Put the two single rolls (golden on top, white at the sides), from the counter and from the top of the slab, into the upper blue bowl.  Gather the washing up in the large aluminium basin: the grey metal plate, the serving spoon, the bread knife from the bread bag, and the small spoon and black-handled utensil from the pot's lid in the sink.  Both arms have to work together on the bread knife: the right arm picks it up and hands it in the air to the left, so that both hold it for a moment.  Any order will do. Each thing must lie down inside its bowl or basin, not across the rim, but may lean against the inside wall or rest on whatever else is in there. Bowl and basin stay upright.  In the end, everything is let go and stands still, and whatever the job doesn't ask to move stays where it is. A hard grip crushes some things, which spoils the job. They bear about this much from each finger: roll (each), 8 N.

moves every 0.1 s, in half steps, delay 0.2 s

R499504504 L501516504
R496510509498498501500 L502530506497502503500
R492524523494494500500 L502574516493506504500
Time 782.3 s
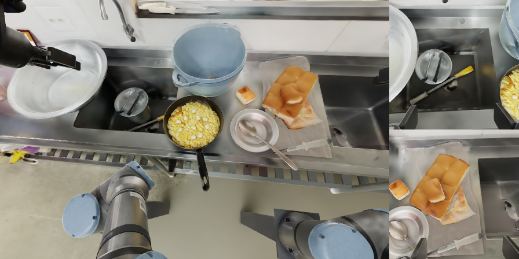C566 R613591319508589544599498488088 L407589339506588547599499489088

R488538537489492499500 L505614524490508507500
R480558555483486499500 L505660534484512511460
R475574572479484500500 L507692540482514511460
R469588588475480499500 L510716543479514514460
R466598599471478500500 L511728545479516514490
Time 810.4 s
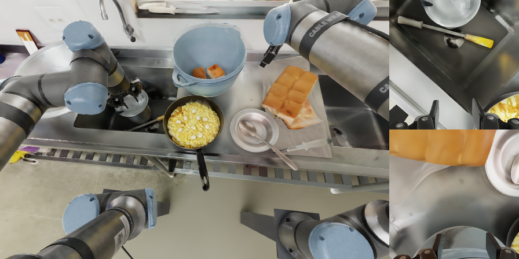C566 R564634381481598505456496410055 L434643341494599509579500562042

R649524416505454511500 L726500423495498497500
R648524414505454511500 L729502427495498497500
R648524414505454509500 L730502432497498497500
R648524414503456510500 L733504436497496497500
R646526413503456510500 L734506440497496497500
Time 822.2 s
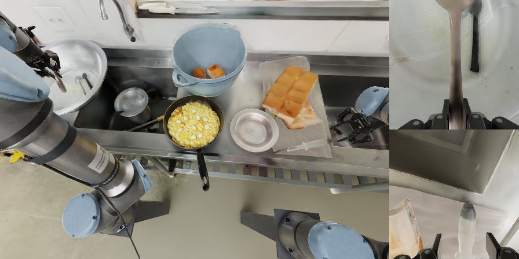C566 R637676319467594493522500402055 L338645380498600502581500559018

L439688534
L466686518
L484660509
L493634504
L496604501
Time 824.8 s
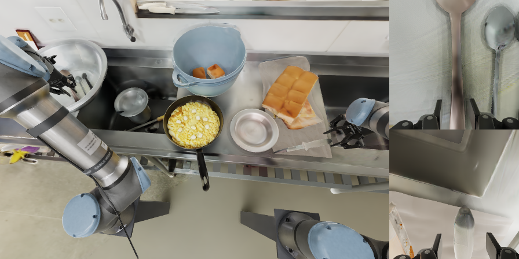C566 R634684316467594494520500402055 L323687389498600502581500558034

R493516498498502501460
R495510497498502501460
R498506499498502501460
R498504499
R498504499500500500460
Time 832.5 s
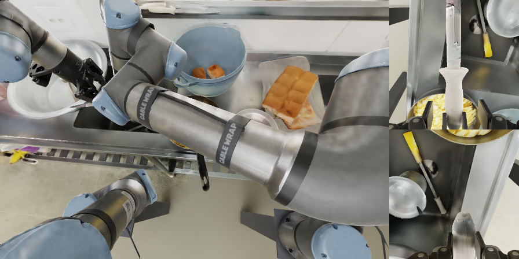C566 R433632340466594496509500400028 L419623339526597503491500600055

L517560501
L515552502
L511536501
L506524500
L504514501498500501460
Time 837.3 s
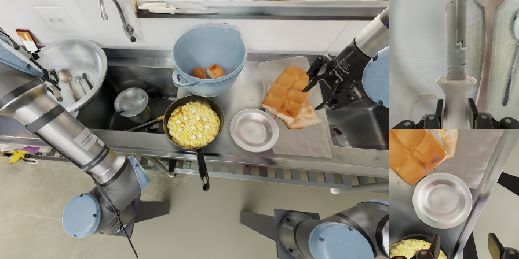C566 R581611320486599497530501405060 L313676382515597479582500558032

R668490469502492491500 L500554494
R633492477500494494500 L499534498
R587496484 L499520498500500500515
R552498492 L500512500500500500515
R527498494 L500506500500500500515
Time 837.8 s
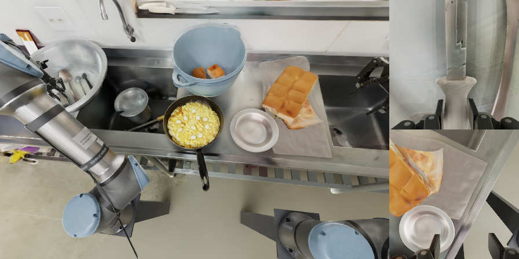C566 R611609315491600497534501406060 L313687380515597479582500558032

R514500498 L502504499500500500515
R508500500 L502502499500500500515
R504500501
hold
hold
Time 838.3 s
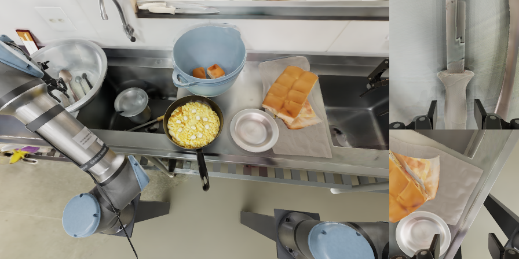C566 R615609315492600497535500406060 L313688380515597479582500558046

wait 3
L500484500
L500468500
L499430504
L499396511
L502356529
L505324546
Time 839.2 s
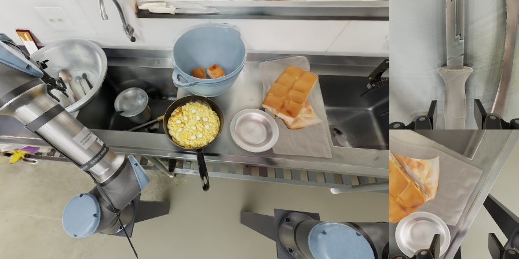C566 R615609315492600497535500406060 L313685380515597479582500558046

L524302554
L541290555
L588316525503500497500
L631346494509500495500
L668394456510498493500
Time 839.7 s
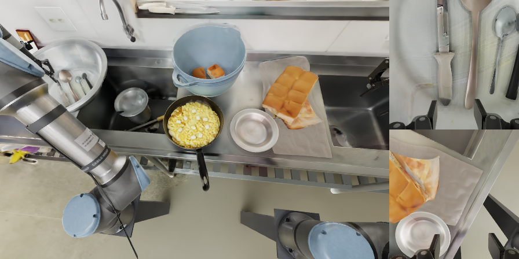C566 R615609315492600497535500406060 L315660386515597479582500558046

L692434431514498492500
L706462412514498492481
L712480404514498492481
L715488399514498492481
L716494397514498492490
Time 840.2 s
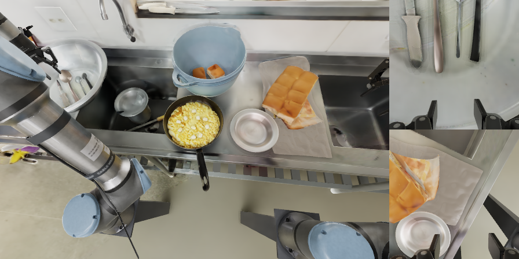C566 R615609315492600497535500406060 L340644380519597484581494558046

L718496396514498492488
L718496396514498492500
L718498396514498492500
L718498396516498491500
L717498399516498491500
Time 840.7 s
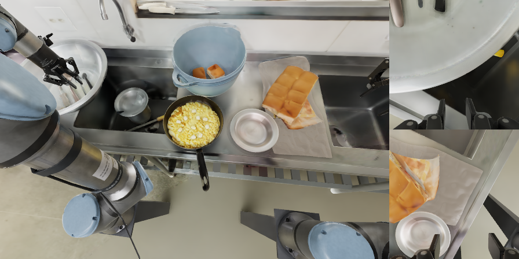C566 R615609315492600497535500406060 L372643365523597492580486558027

L717500401516498491500
L720502404516498489500
L721502408516498489500
L722504410516498489500
L723506414516498489500
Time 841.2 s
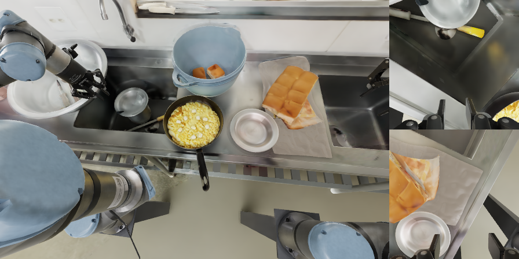C566 R615609315492600497535500406060 L405642350528596500578478558027

L723508416516498489500
L725508419518498489500
L726510423518498489500
L728512425518498489500
L729514429520498488500
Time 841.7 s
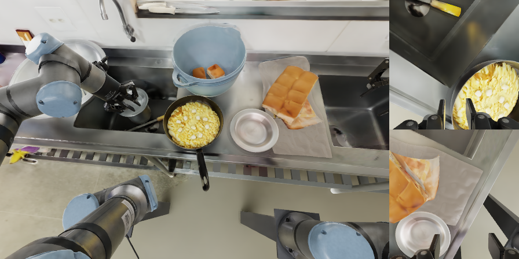C566 R615609315492600497535500406060 L443643336533594509576468556027

L730514432520496488500
L731516436520496488500
L732516440519496486500
L733520442519498486500
L735520441519498486500
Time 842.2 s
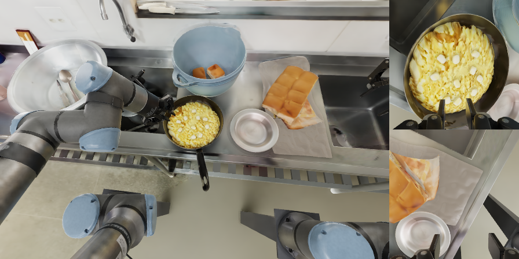C566 R615609315492600497535500406060 L474645328537591518574459554027

L732532444521498486500
L730544445521498486500
L710582450517498487500
L692614458514498490500
L653642467509498493500
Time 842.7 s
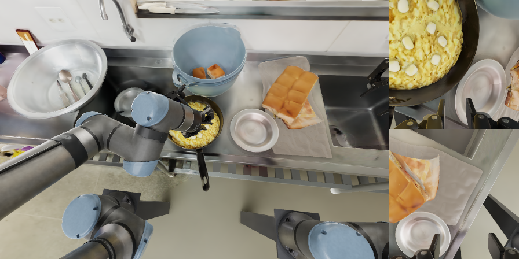C566 R615609315492600497535500406060 L508650320543586528570449550027

L620660474505498496500
L582640483
L557616488
L533578493
L520548496
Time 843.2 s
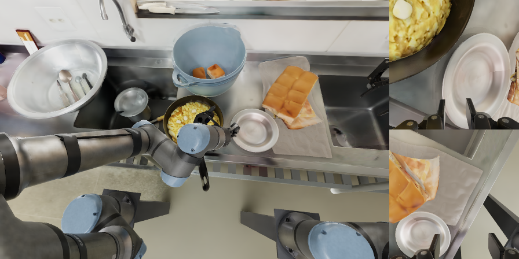C566 R615609315492600497535500406060 L531671315545583532568445548027

L510524499
L506512500
L502504501
hold
hold
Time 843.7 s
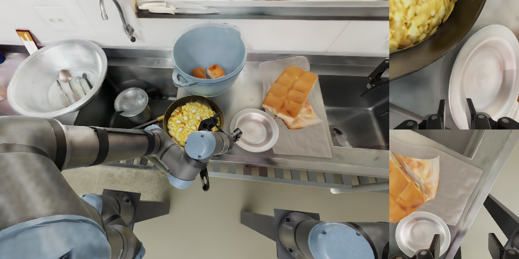C566 R615609315492600497535500406060 L534677315545583532568444548027

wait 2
L507512504
L512526505
L520542511
L527554515
L528556517
L528554519
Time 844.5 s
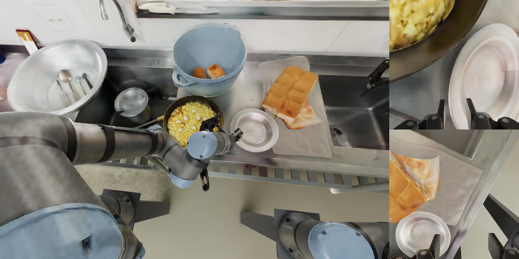C566 R615609315492600497535500406060 L535680316545583532568444548027

L520540513
L515528508
L507516504500500500473
L505510503500500500473
L502504501500500500473
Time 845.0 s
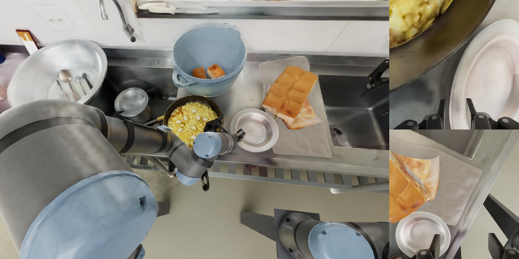C566 R615609315492600497535500406060 L539687318545583532568444548027

hold
L500502500500500500481
L499502498500500500484
L499502498500500500484
L499502498500500500484
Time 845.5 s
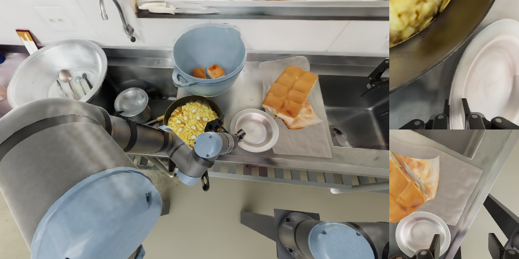C566 R615609315492600497535500406060 L539687319546583533568444548016

L500488500
L502474499
L502442501
L507414504
L510388507504500493490
L510370507509500487486
L510354507515500479487
L510344507520500474489
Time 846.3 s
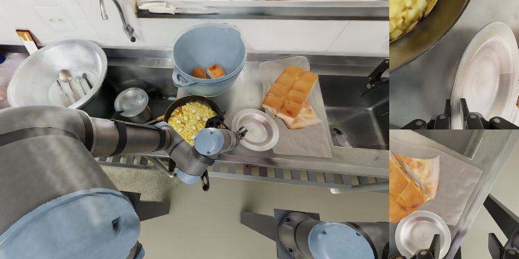C566 R615609315492600497535500406060 L540679319546582533567443548012

L508364506518500474492
L508384506516500477495
L505420505512500484500
L503450503507500490500
L501472502505500495500
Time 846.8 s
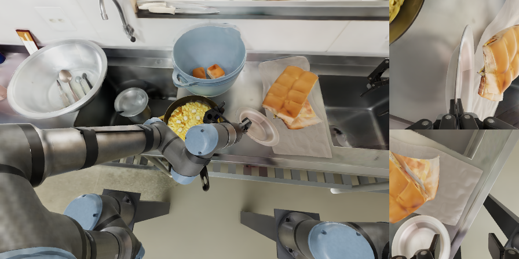C566 R615609315492600497535500406060 L542659320555574539560432543003

L500484500
L498490501
L498494501
L498496501
hold
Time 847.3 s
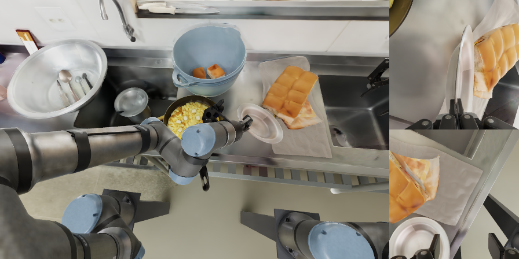C566 R615609315492600497535500406060 L542654320557571541558430541003

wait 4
L492490494500502500497
L482478488499504498497
L456446475501508496497
L431416461503514495497
L400384449504518493497
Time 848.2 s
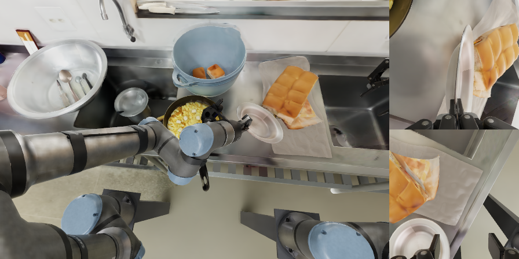C566 R615609315492600497535500406060 L541652320558570541558429540003

L378362437506522490497
L351360438506524490497
L330364442507526488497
L308390461506522490497
L292414476504516493497
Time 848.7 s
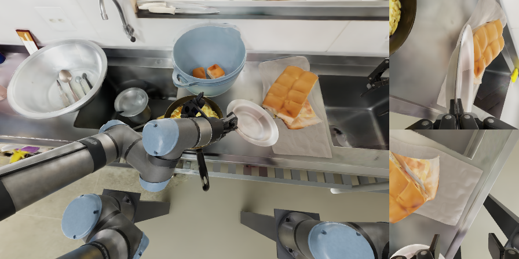C566 R615609315492600497535500406060 L523632312565567536558426532003

L289448496501510496497
L334470501501506496497
L337486511
L372494511
L358496520
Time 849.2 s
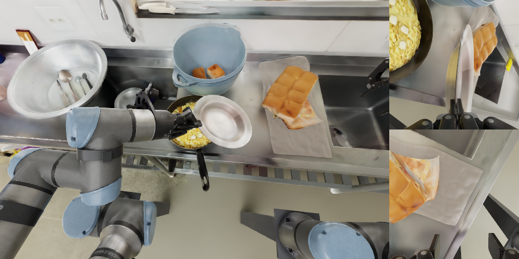C566 R615609315492600497535500406060 L496623310569565532559424527003

L388498515
L361500523
L337502528501502498497
L308502534
L289502539
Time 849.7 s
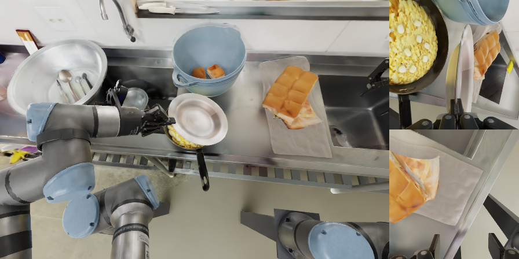C566 R615609315492600497535500406060 L476623314569565531559424527003

L279502540501504498497
L272500546
L269502549
L266502556499504498497
L266502562
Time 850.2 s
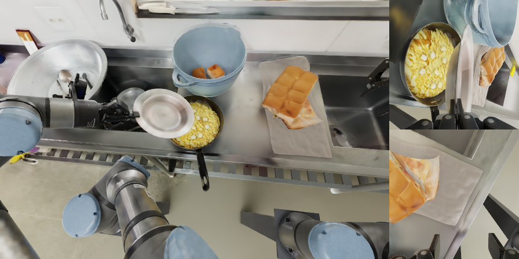C566 R615609315492600497535500406060 L444624320570565531560424526003

L266504571498492501497
L268504576498478501497
L268502583497464503497
L269500587497452503497
L271498594495446504497
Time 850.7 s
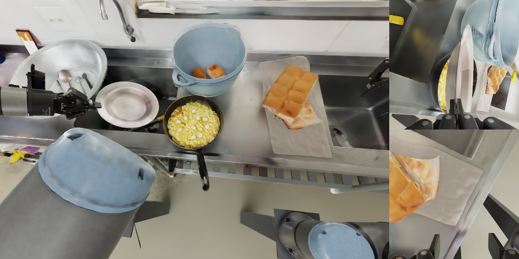C566 R615609315492600497535500406060 L409624330569565532559424528003

L274496598495442504497
L276494603495442504497
L277492607495442504497
L278490611495442504497
L280488612495442504497
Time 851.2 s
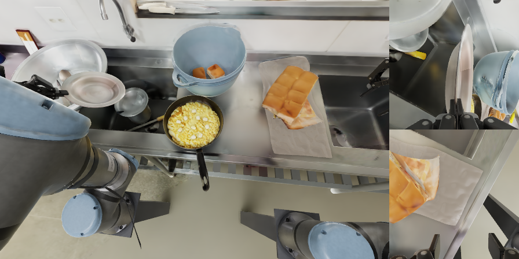C566 R615609315492600497535500406060 L375624345557567548550426544003

L280488612495442504497
L280488612495442504497
L283496616495440504497
L286502619495438504497
L313544624497446503497
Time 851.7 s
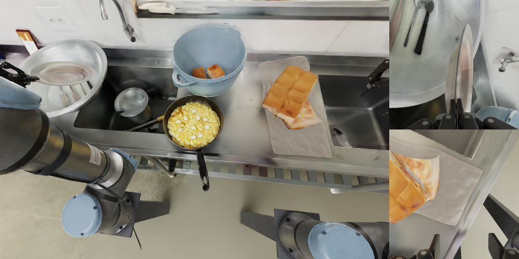C566 R615609315492600497535500406060 L338622363536570561534429561003

L341584628497454503497
L396634623499468502497
L440672617501480502497
L478688604500490500497
L502696593
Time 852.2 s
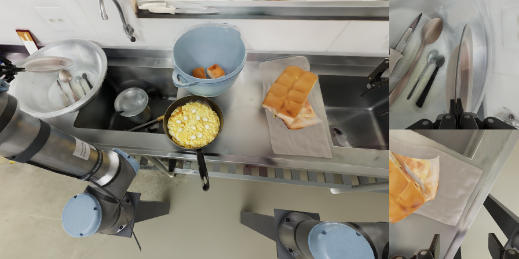C566 R615609315492600497535500406060 L315631379520572567520431569003

L510674566
L510648541
L506620513
L500600492
L497588476
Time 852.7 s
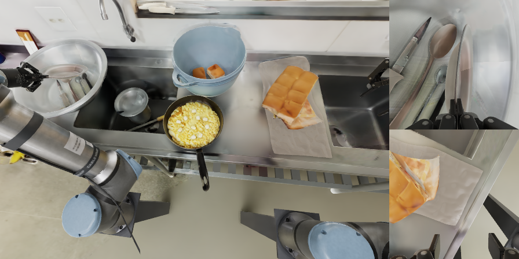C566 R615609315492600497535500406060 L313657392518572567518430569003

L493580469
L493570467
L493564467
L495548474
L497534482
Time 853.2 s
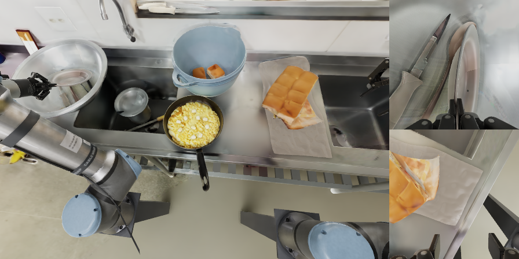C566 R615609315492600497535500406060 L313669389518572567518430569005

L499522490500500500525
L501514496500500500525
L501510498500500500524
L502508499498500501524
L502504499500500500520
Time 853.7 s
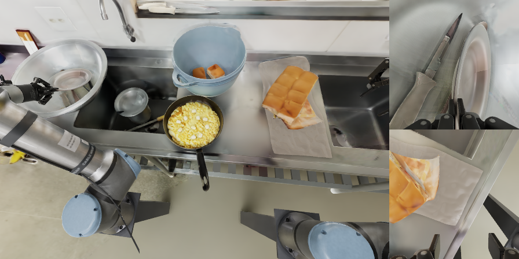C566 R615609315492600497535500406060 L312674387518572568519430569008

hold
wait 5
L497486490
L494476479
L489452462
L485434448
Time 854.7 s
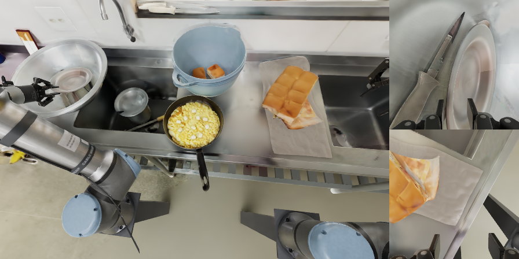C566 R615609315492600497535500406060 L312675386518572567519430569030

L484394444498500501530
L484358442498500501530
L485334446500500500530
L486318450500500500530
L489342460500500500522
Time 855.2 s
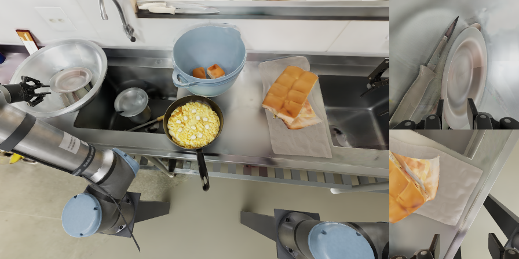C566 R615609315492600497535500406060 L311663379518572567518430569034

L493370467500500500508
L496412478
L496446487
L498470492
L496486495
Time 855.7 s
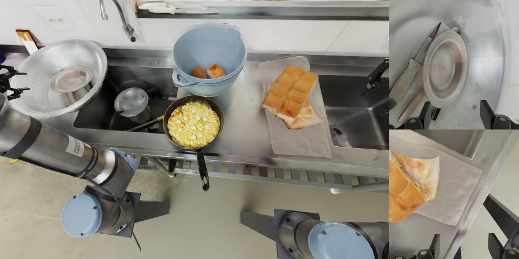C566 R615609315492600497535500406060 L309641374518572567518430569060

L497492497
L498496499
L498496499
hold
hold
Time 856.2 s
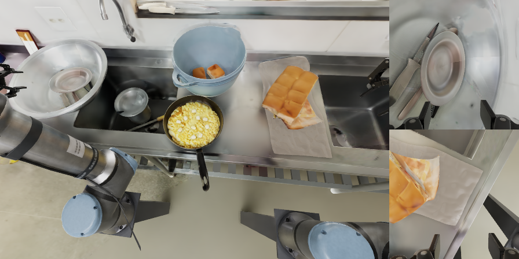C566 R615609315492600497535500406060 L309638373518572567518430569061

hold
hold
hold
hold
hold
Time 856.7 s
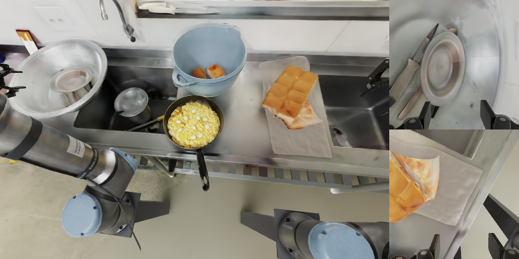C566 R615609315492600497535500406060 L309638373518572567518430569061

hold
hold
hold
hold
hold
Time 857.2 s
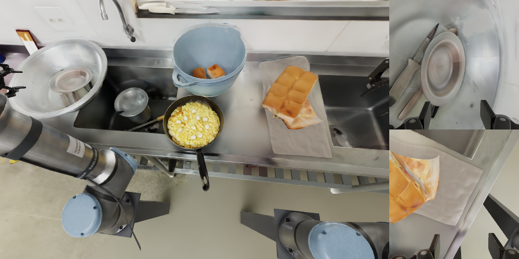C566 R615609315492600497535500406060 L309638373518572567518430569061

hold
hold
hold
hold
hold
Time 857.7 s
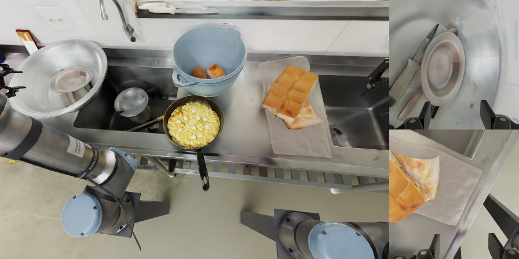C566 R615609315492600497535500406060 L309638373518572567519430569061

done
